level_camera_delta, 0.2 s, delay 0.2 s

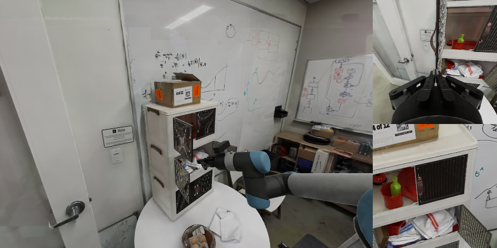R 65 398 634, -69 38 62, 66 0 75, 1. Camera 1009, 0 31 95, 100 1 0

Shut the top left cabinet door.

R471499494500524500499
